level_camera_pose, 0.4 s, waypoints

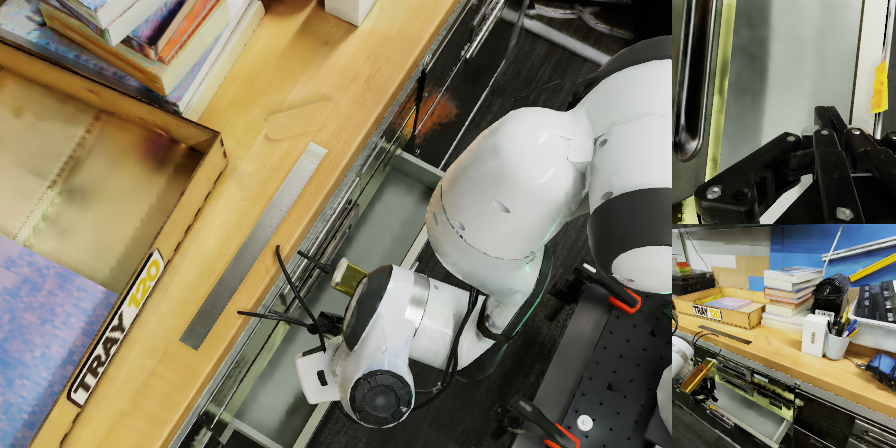R 24 1210 350, -7 87 49, 88 29 -38, 0. Camera 1300, 0 92 39, 100 0 0
R506802337493587549588529462000

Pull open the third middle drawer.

R521805328506595532587511452000
